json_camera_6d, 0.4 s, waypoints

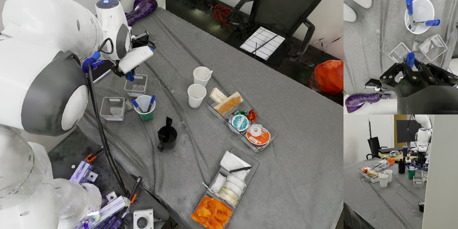R -190 -179 899, 1 45 90, -76 58 -28, 30. Camera 894, 0 -45 -89
{"arm": {"position": [-0.190, -0.179, 0.899], "rotation": [0.647, 0.678, -0.348, -0.762, 0.584, -0.279], "gripper": 0.030}}

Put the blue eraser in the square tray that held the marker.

{"arm": {"position": [-0.185, -0.181, 0.947], "rotation": [0.639, 0.687, -0.345, -0.769, 0.570, -0.289], "gripper": 0.000}}
